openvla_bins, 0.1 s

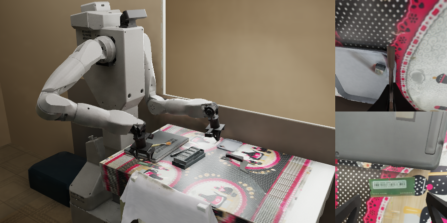R -130 254 1775, 11 83 54, 89 16 -42, 82. L 305 169 1986, 24 87 43, -83 -5 56, 4. Camera 888, 0 -94 -34

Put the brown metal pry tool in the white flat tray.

128 129 128 128 128 128 237 136 128 129 128 115 123 0
